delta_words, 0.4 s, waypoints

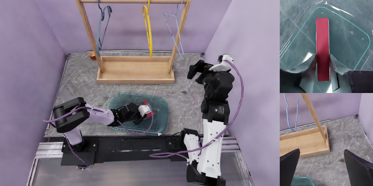R 286 547 456, 8 11 99, 97 22 -10, 87. L 26 910 362, 73 59 35, 43 1 -90, 26. Camera 940, 0 86 51, 100 -1 0

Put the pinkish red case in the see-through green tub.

R right 0 L right 2 up 4 away 1 tipright 1 open 20
